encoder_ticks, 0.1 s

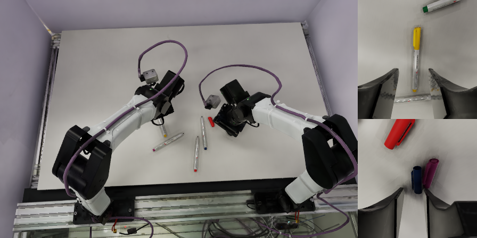R joints 28 101 58 -35 -6 -26, 270 -160 15, 12 18 -98, 81 -58 -1, 28. L joints -36 105 74 -43 -25 -52, 332 119 74, 46 18 -87, 34 -94 -1, 48. Camera -9 60 884, 36 -2 -93, -5 -100 1
2364,3202,2706,1644,1981,1749,28,1640,3243,2895,1564,1765,1457,48

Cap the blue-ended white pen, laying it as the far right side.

2369,3211,2722,1654,1976,1750,28,1640,3243,2895,1564,1765,1457,48
